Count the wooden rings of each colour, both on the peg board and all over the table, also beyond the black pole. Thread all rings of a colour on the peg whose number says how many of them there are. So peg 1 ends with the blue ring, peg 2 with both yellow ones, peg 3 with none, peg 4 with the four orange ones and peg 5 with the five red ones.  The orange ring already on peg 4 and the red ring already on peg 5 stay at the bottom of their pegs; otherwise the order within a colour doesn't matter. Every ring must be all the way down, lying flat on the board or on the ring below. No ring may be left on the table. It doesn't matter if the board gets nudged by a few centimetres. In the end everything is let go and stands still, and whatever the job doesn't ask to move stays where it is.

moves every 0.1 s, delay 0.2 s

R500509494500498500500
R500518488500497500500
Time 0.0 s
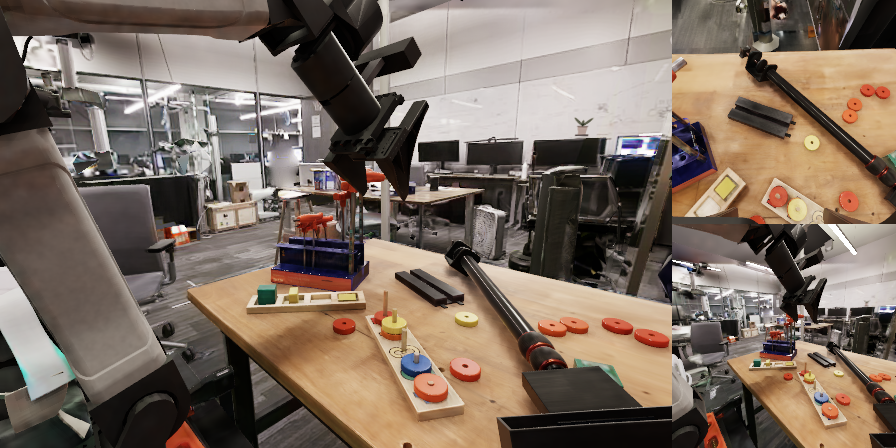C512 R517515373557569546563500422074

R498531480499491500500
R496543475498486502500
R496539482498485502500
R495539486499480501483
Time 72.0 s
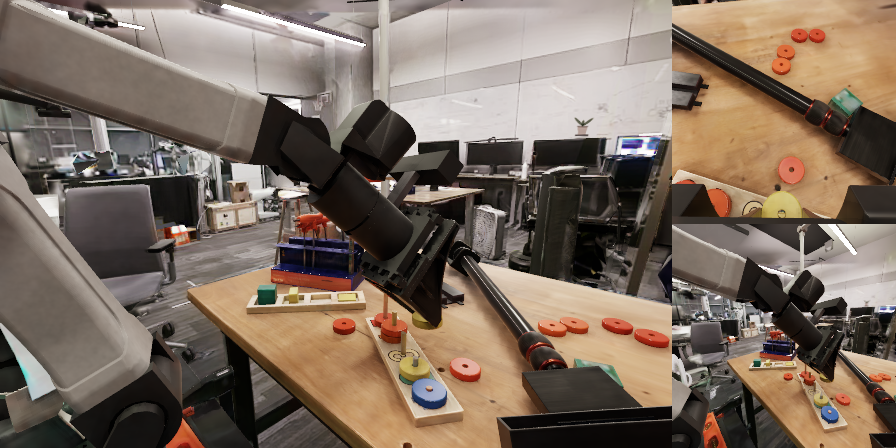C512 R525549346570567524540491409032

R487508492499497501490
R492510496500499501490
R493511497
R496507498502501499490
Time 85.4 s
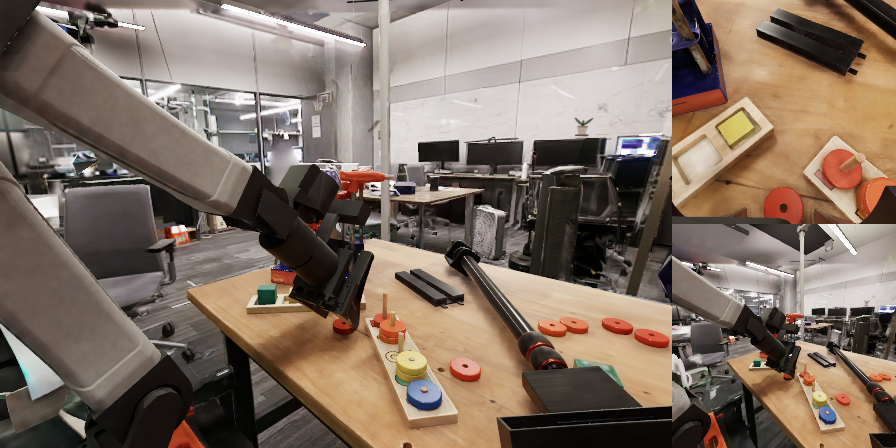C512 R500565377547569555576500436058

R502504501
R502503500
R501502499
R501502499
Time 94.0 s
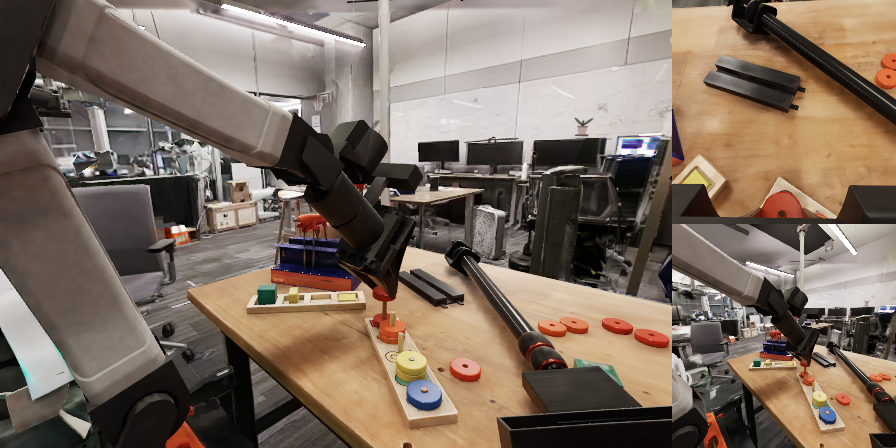C512 R517552375554570547562503422032

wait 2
R500503500499492500490
R500505501499484500490
R499508501499476500490
R498509502499471499490
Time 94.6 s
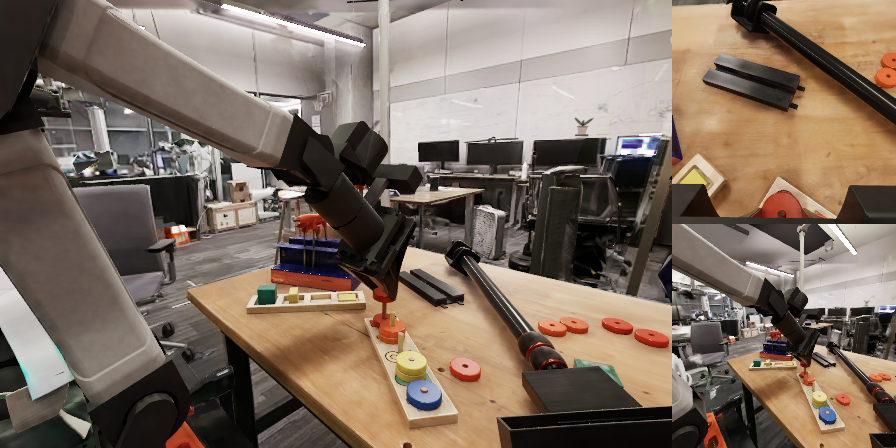C512 R517553375554570547564503423032

R497509504500468499490
R496508506501467498490
R495506507501468498490
R495504507502469498490
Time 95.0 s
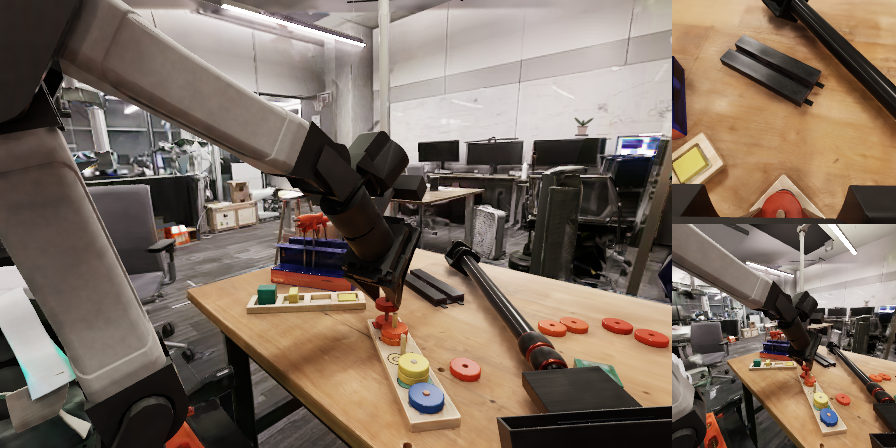C512 R518557374542572556579502438032

R495500507502476498490
R497498506502483498490
R497497506502488498490
R497497505502492500490
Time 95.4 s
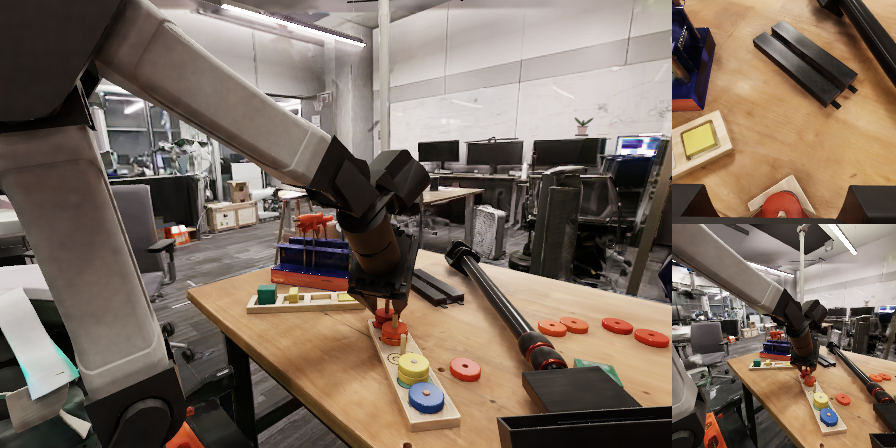C512 R518561374529572563591501458032

R498497504502494500490
R498497504502495501490
R498497503502496501515
R498497503502496501515
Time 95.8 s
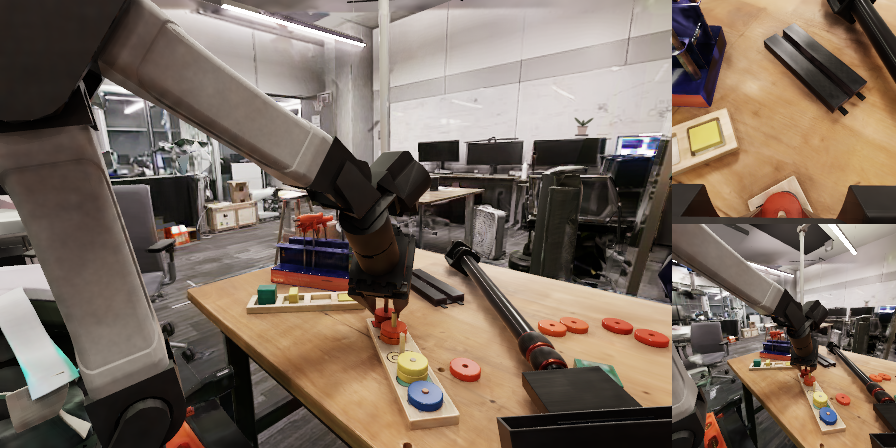C512 R518561375526571565593499463032

R498497503502496501514
R499496502501497501500
R500495501
R501495501
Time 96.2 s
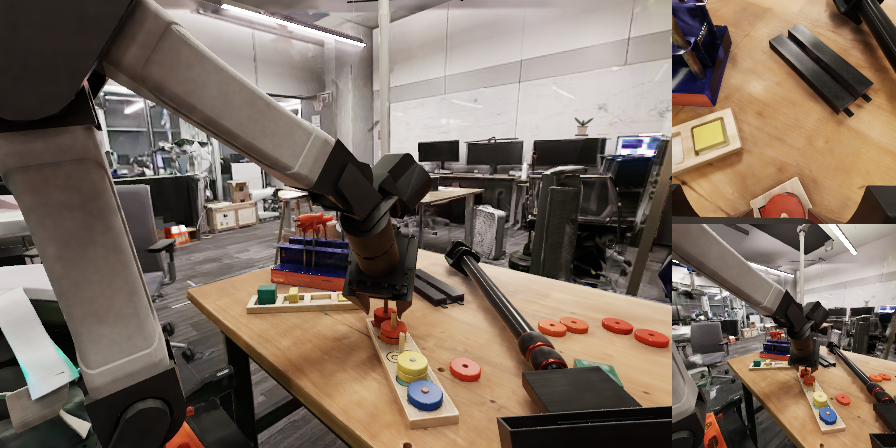C512 R517561376524571567594501466046

R501495500
R501497500
hold
hold
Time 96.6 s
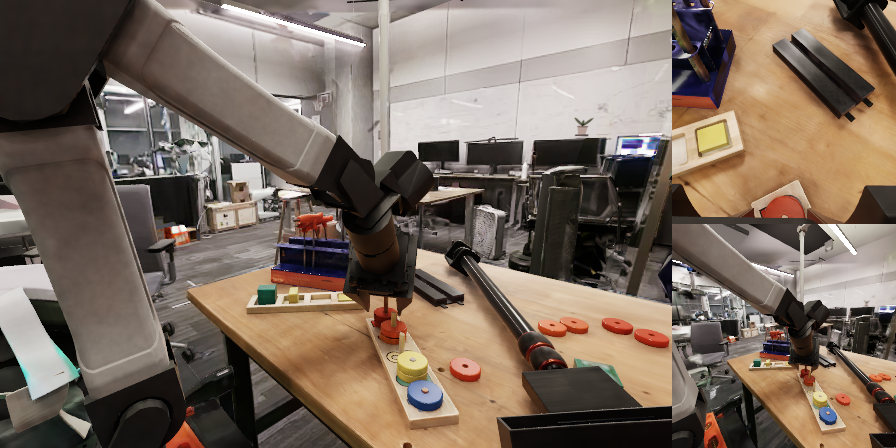C512 R517560376523570567594501467046

hold
hold
hold
hold
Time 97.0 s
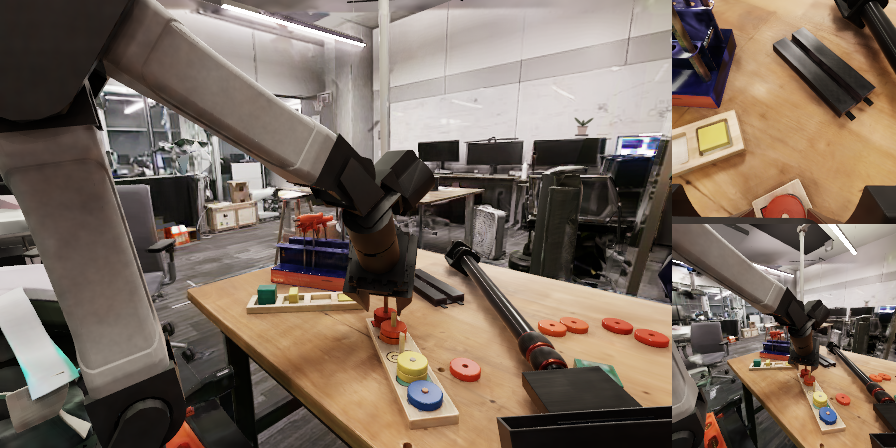C512 R517560376523571567594501467046

R501486500
R500472500
R502456497500503499500
R501446493501505499500
R502458481500514500511
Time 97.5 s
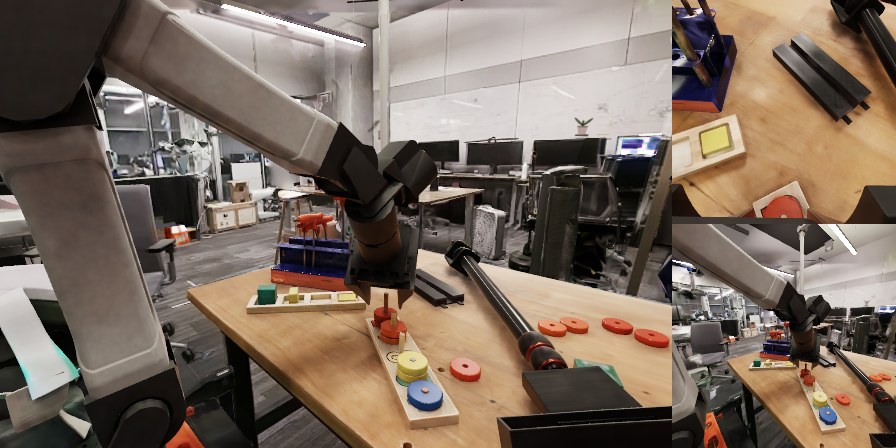C512 R518556376523571567594501467046

R503473471500521501511
R505491464499527502506
R507500463499530503500
R508506463499531502500
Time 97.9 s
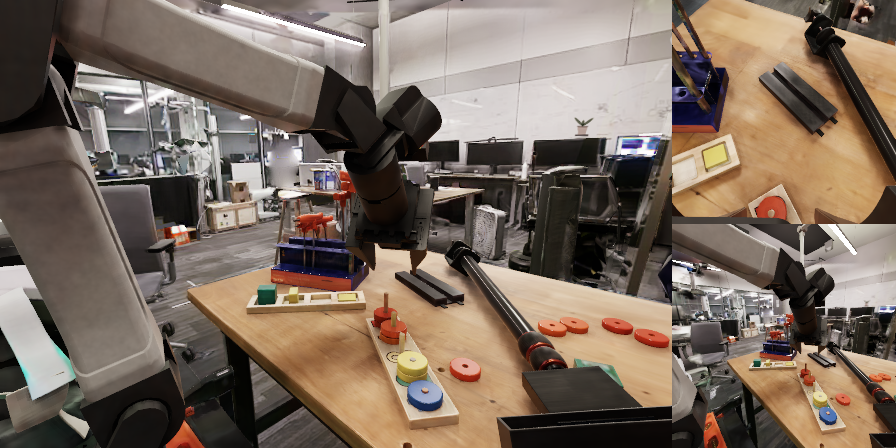C512 R521542373532568566590499457058

R509509463500532502500
R512510464500533500500
R517508465501533497500
R520510466501533495500
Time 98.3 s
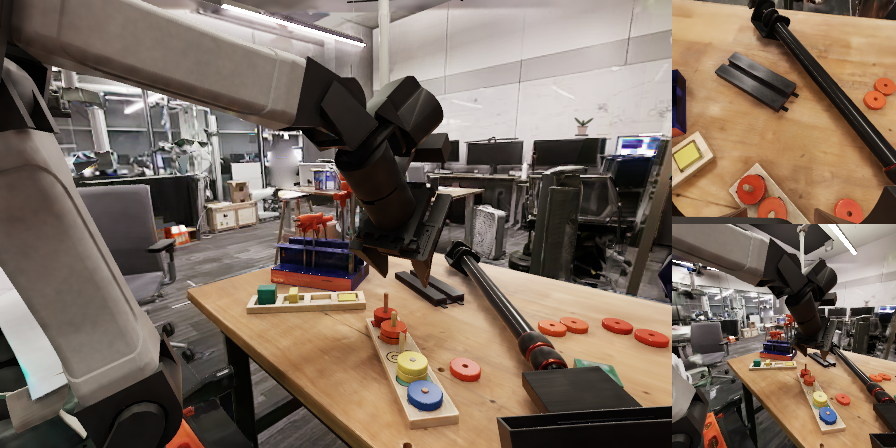C512 R523543363545571554576502435058

R522511467502533495500
R522517472502529494500
R520519478502524494500
R518519483502520494500
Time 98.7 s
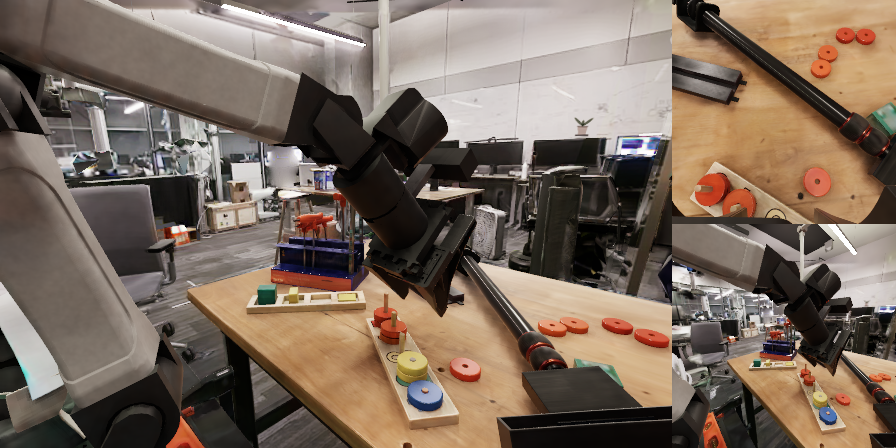C512 R527548353558572538554501416058

R516517487502516494500
R514512491502512495500
R512512495501509496500
R511512497501507496500
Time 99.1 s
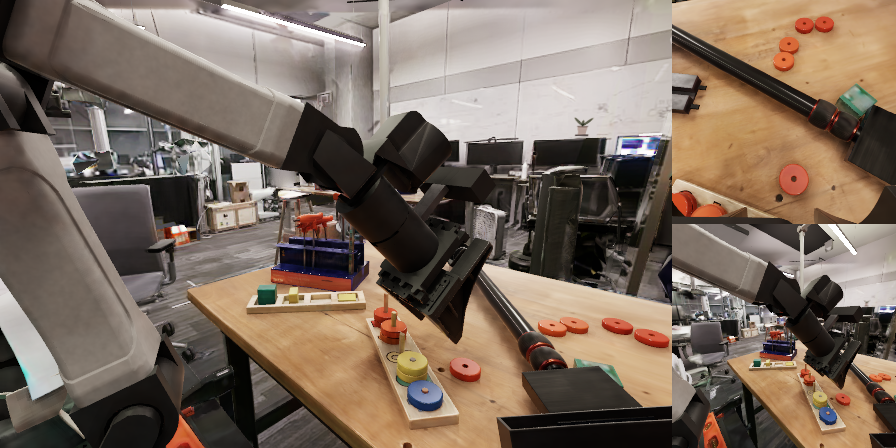C512 R530553349565571528540500408058

R510514498501505497500
R507515498501504498500
R506515499501504498500
R506514499501504497500
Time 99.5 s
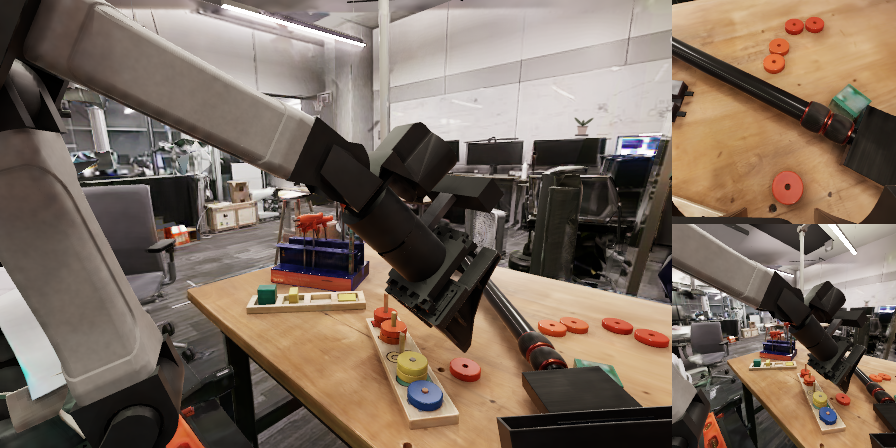C512 R533556348566570526537500407058

R506513498501504497500
R505511498501504498500
R504508498501504498500
R503506498501504498500
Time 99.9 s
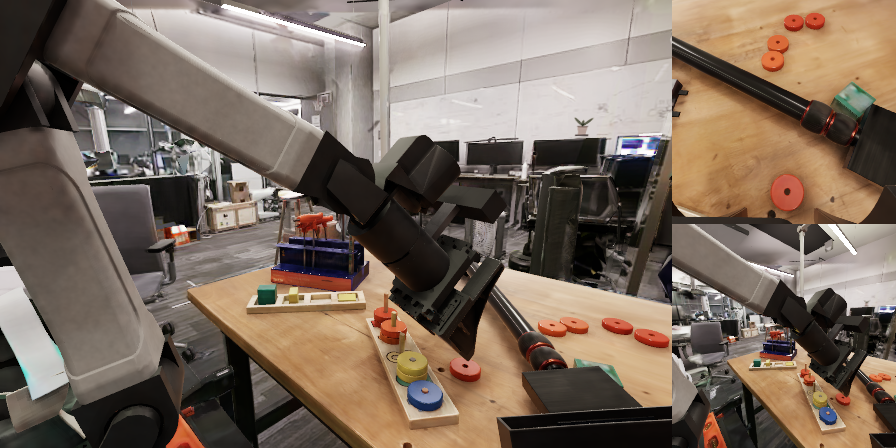C512 R534558349567570526536500407058

R502505497501504498500
R501505497500504498500
R501505497500503498500
R501505497500503498500
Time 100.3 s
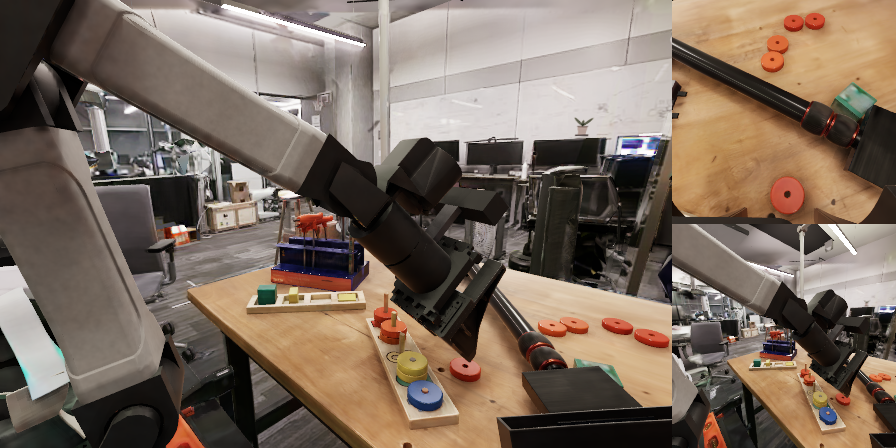C512 R535559349567569526536500407058

R501503499
hold
R501498501
hold
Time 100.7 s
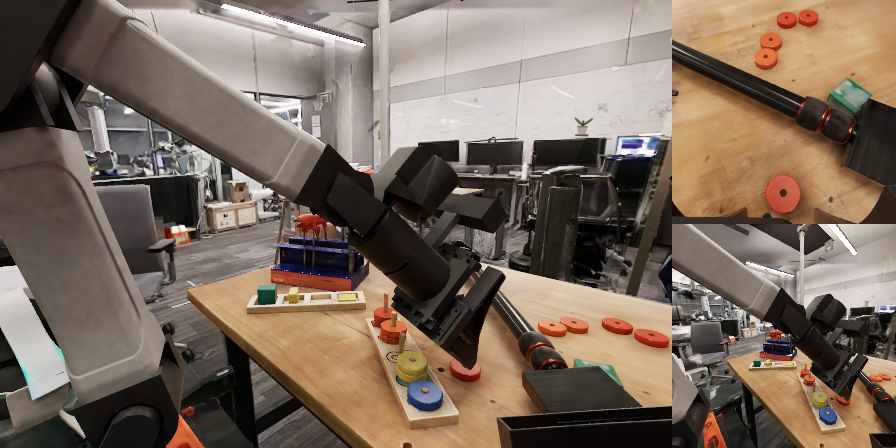C512 R535560348568569524533500406058

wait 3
R501504500
R503507501
R505511502
R506513503
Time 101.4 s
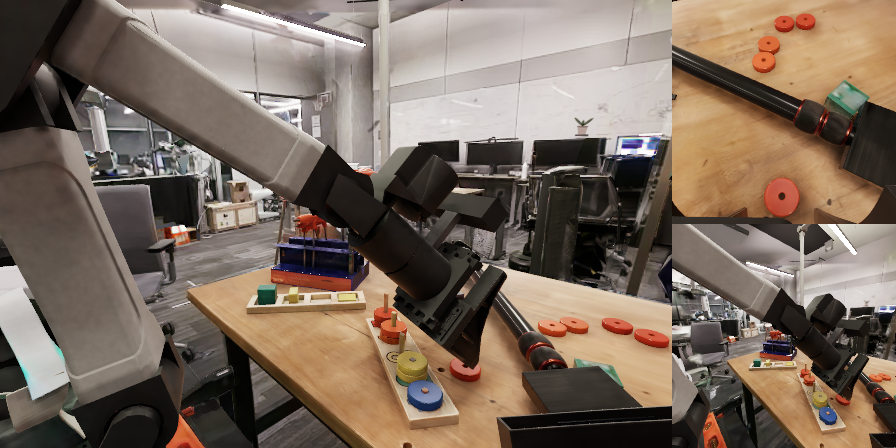C512 R535560348569568524532500405058

R505511502
R505509502
R506507503
R506507503
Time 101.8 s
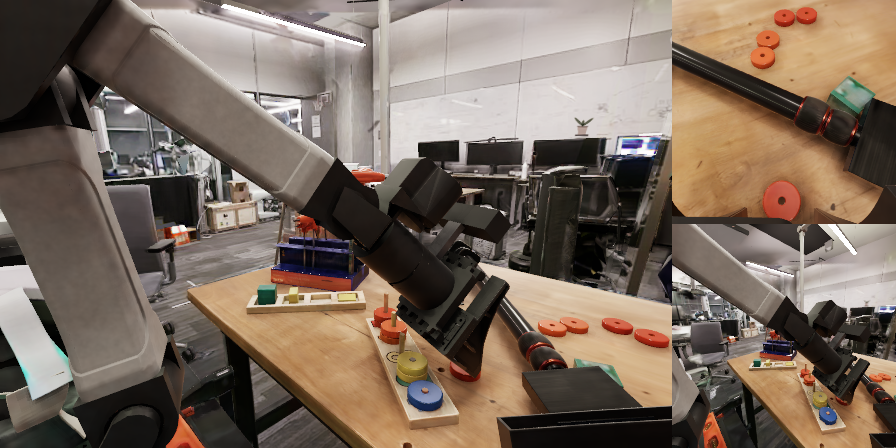C512 R537563348569568523532500405058

R505508502
R504508502
R503507502
R502506502
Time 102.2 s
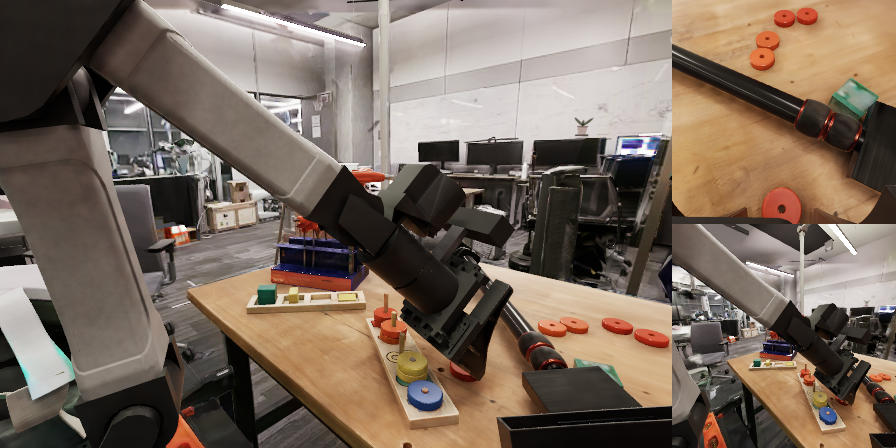C512 R538565349569568524532500405058

R501505501
R501504501
R500504500
R500504500
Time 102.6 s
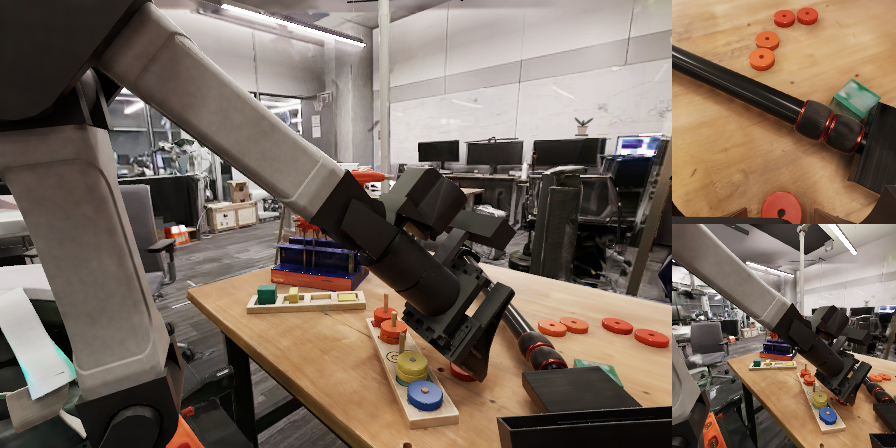C512 R539565349570568524532500405058

R500504500
R500503501
hold
hold
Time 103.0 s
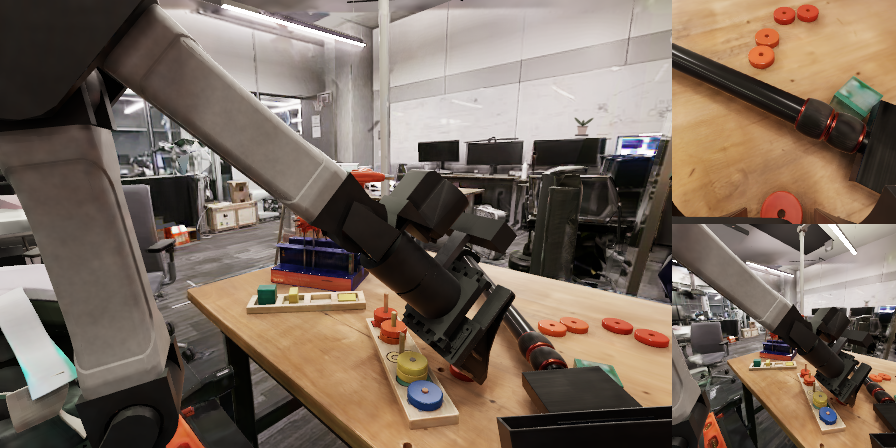C512 R539567349569568523532500405058

hold
hold
R500500500500499500460
R500500500500499500460
R500500500500499501460
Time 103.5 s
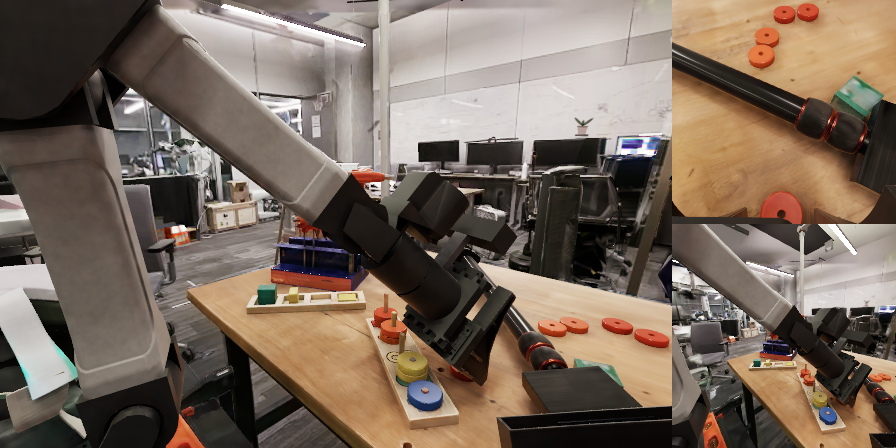C512 R539567349569568523532500405051

R499500501500499501468
R499500501500499500468
R500499500500500500468
hold
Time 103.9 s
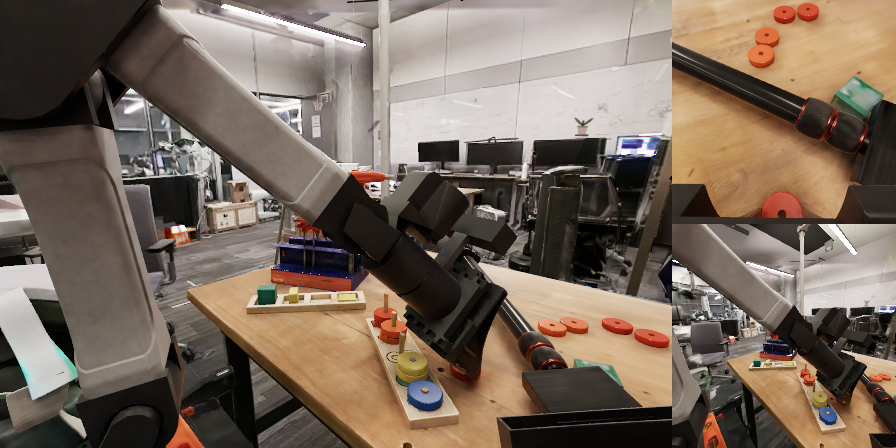C512 R539567349569568523532500405032

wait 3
R499486501
R498473502500499500490
R490454509499494500490
R483437516499490498490
R475438525498485497490
R468451529497482498490
R464471525495483501490
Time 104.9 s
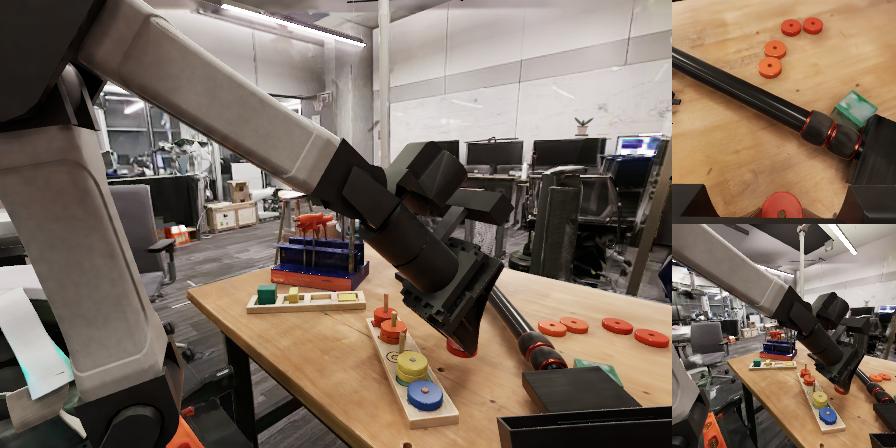C512 R537556351569568526537498407032

R460484523494482503490
R460485524494481501490
R466482523496483499490
R471482522498484497490
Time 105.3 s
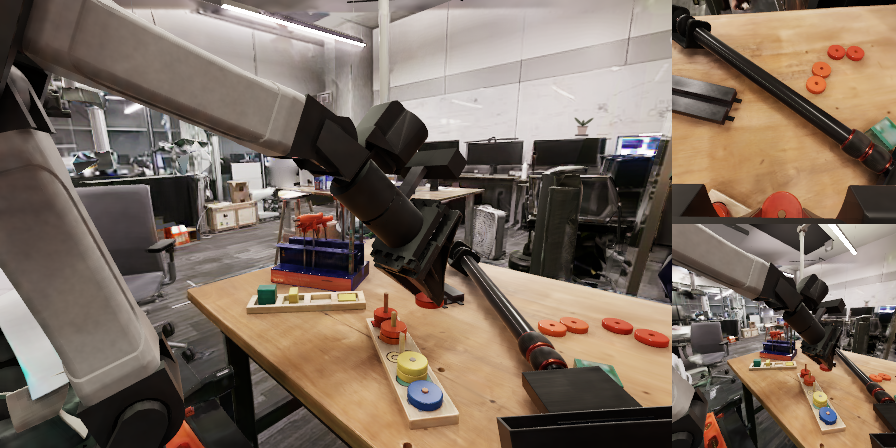C512 R527548362562569536555494417032

R476484519499487497490
R480486517499488497490
R484488512499491498490
R488492508500494498490
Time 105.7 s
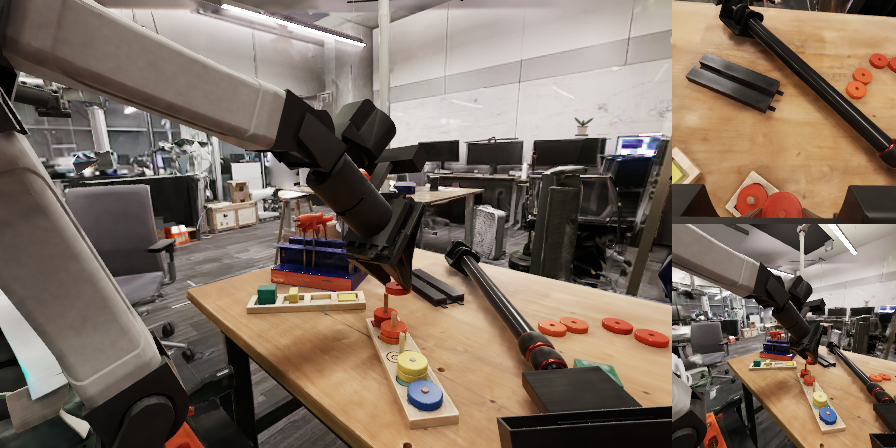C512 R520547369558569543566491425032

R492495506501497499490
R493497506502498499490
R494499505
R496502504
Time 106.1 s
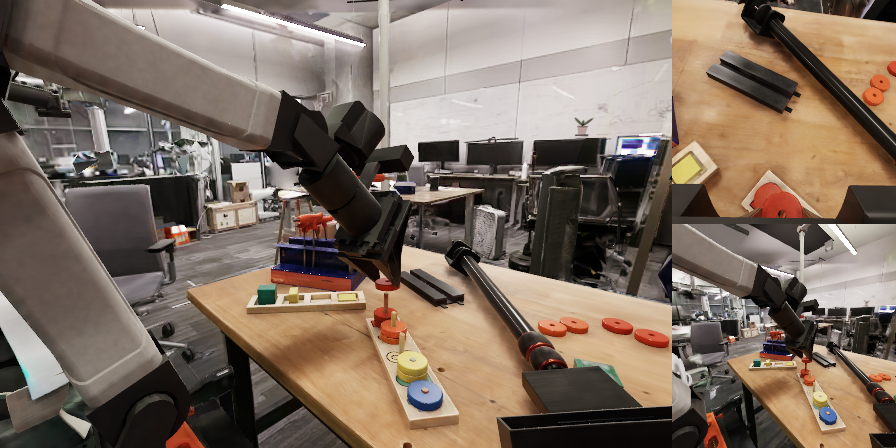C512 R517547372556570546570490429032

R497503504503501500490
R499503506504502500490
R500502507505502500490
R500500506504502500490
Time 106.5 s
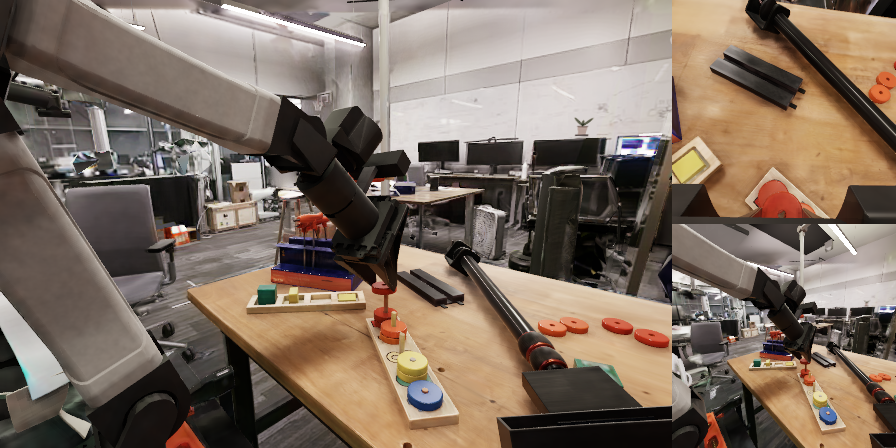C512 R516549372555570546570491430032

R500500505503501500490
R500499505503501500490
R499499504
R499500504
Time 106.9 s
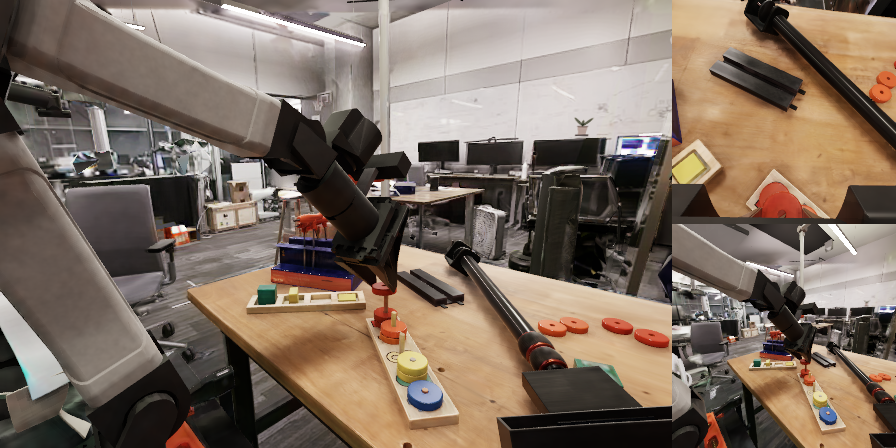C512 R517549372555569546570492429032

R499500503
R499500502
hold
hold
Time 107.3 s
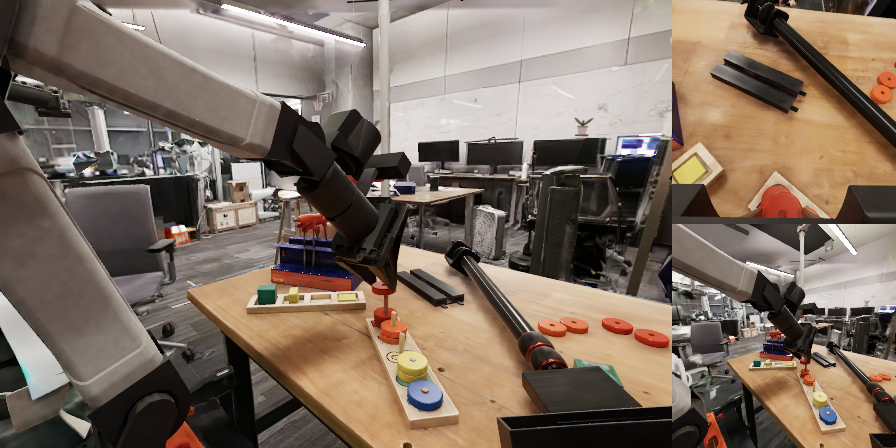C512 R517549373555569547569493428032

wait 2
R500501501
R501502501
R502503502
R502504502
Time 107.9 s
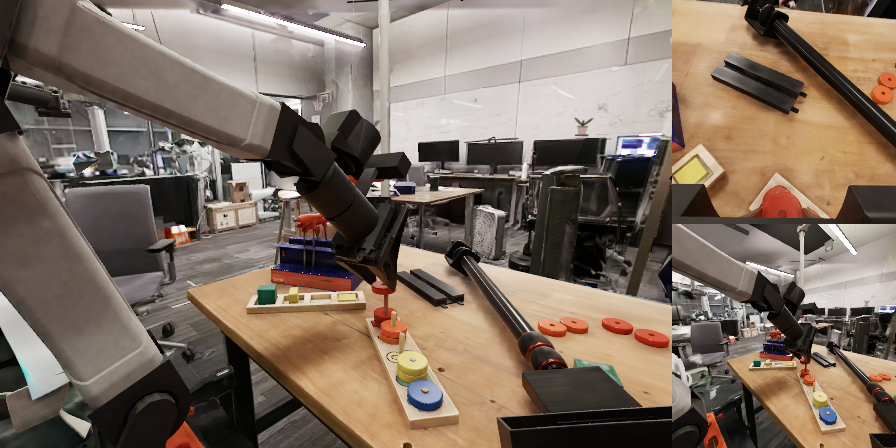C512 R516549374556568547569494428032

R503505502500501501490
R503505502
R502504502
R501503501
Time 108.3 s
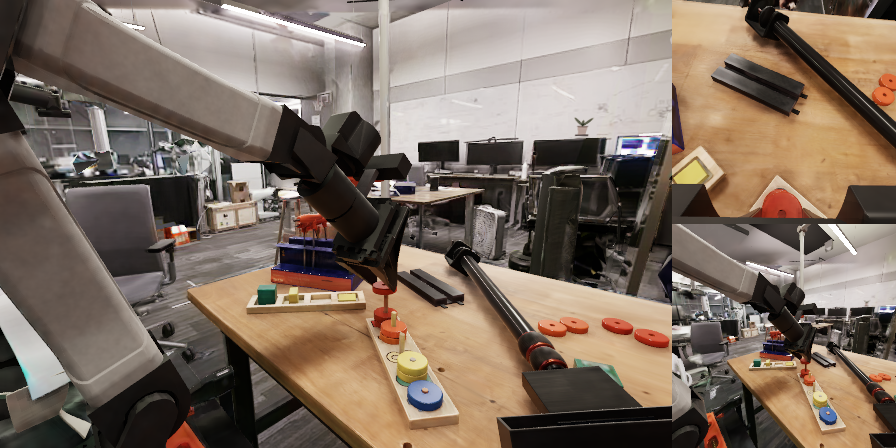C512 R517549374556568548569494428032

hold
hold
hold
hold
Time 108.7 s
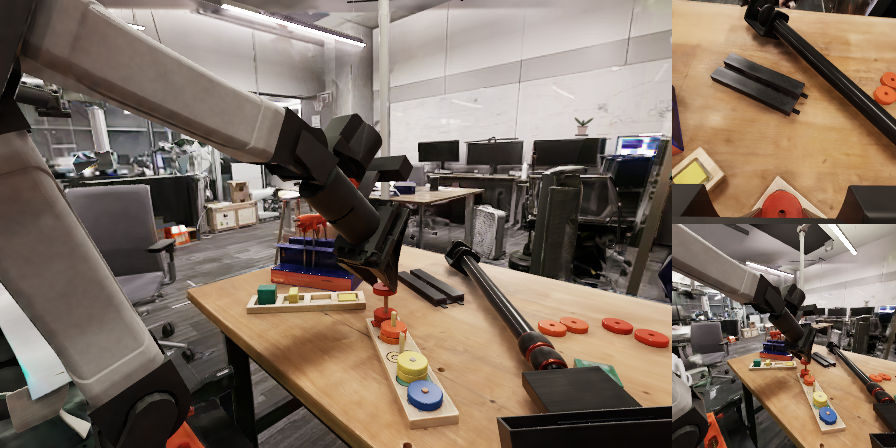C512 R517550375556568548569494428032

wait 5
R500501500501501501490
hold
R500503500
R500503499499500501490
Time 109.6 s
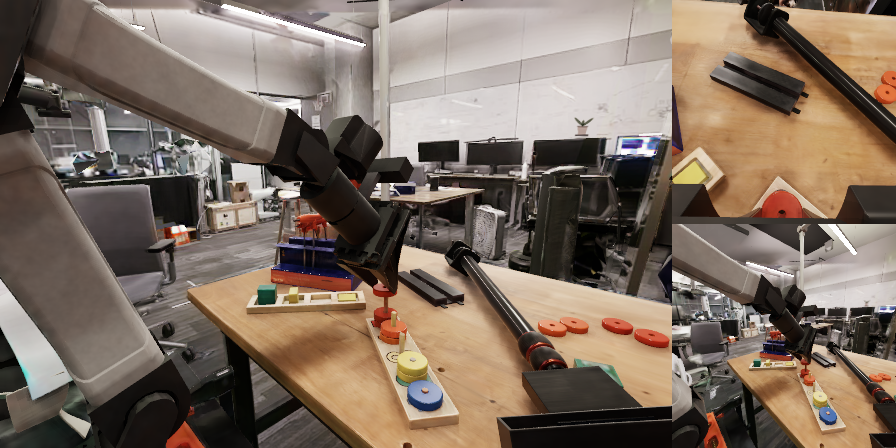C512 R517550375555569547569495427032

R501504499
R501503499
R500503499
R500504499499500502490
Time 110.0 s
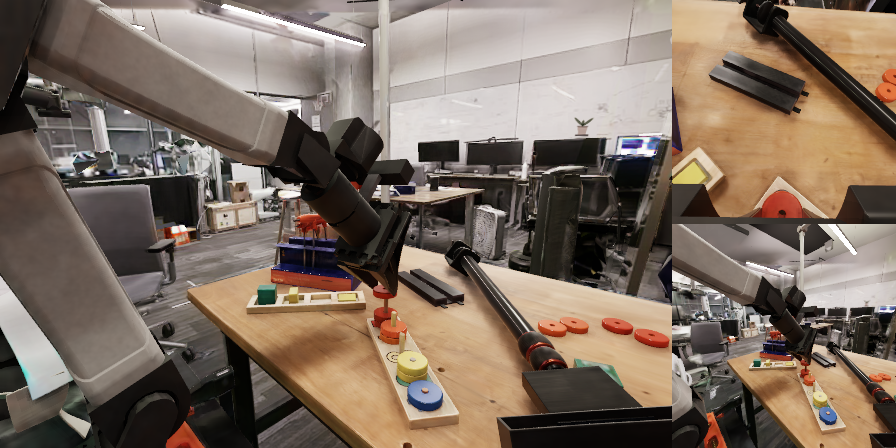C512 R517551375555569547568495427032

R500504498
R500503498
R500502498
R499501499
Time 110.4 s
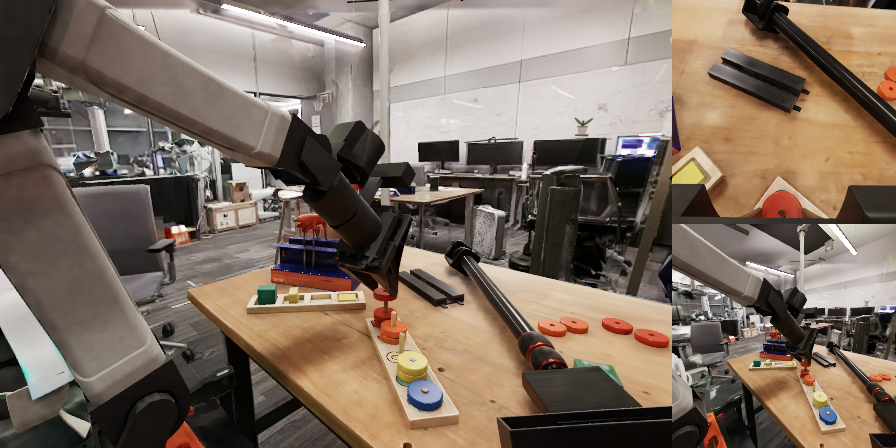C512 R517552375555570547568495427032

R499502499
R500502498
R500501498
R500501499
hold
R500504499500501502490
R500506500
R500508501501502502490
R500509501502502502490
R501507501502502501490
R502506501502502501490
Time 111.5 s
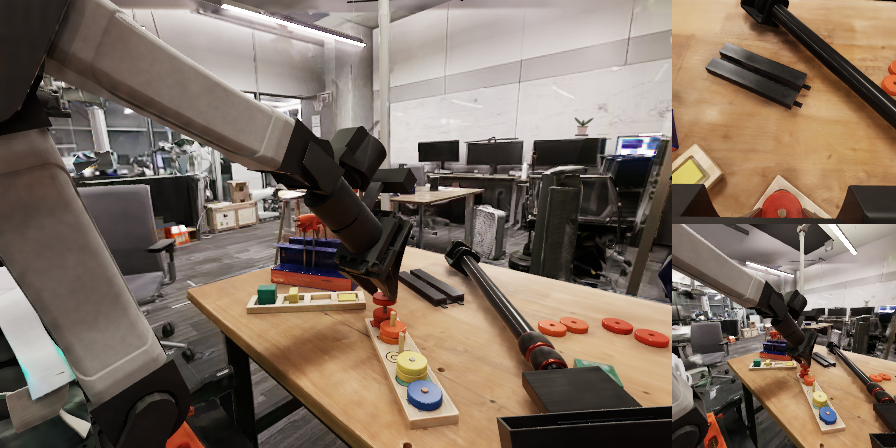C512 R517554375553571546568496427032

R503506502503503501490
R504504502503503501490
R504502501502502500490
R504499501
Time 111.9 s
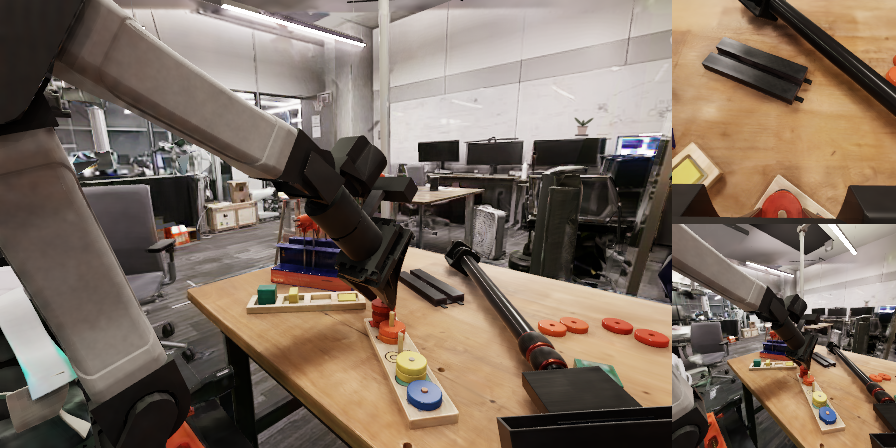C512 R517558375553572546567499425032

R503498501502501499515
R503498500502501499515
R503498500501501499515
R503497500
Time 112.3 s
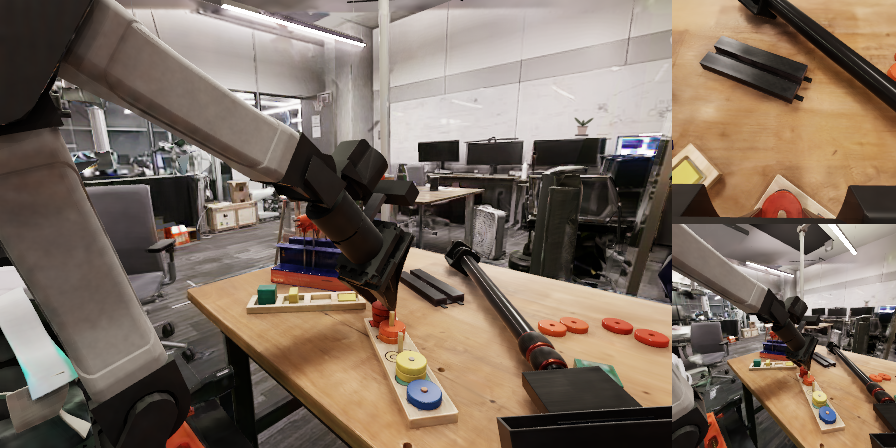C512 R517558375553571546566499425039

R502498500
R501498500
R501498500
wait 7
R500485500
R500472500
R506456500
R510446498501501500500
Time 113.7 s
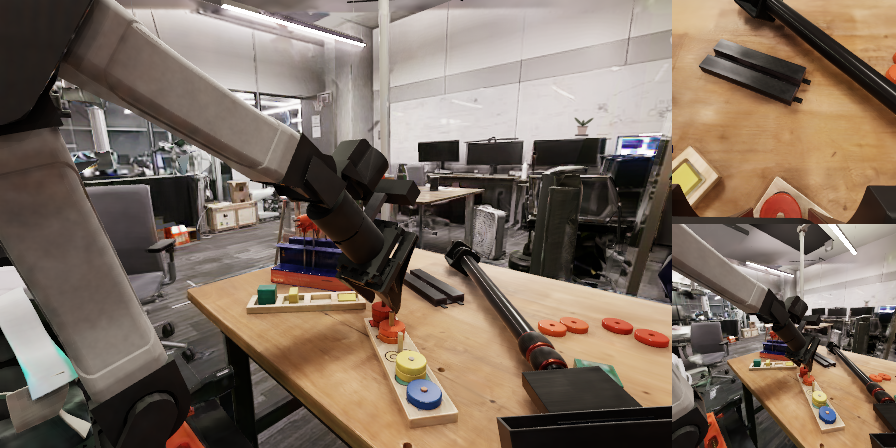C512 R518557376553571546566499425047

R521460494500504501510
R527482490498505503510
R531504488496505506506
R518516490494502508500
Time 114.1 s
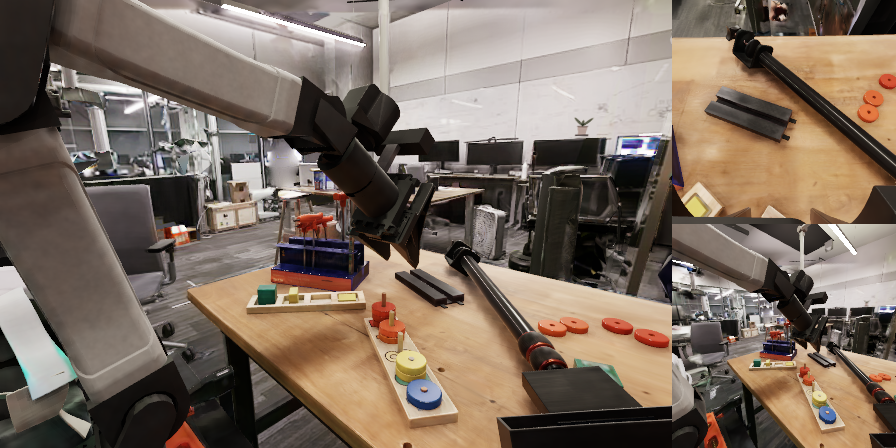C512 R526539377560565547562500422055

R519513493495502506500
R525505496497501503500
R536500498499502501500
R528500496
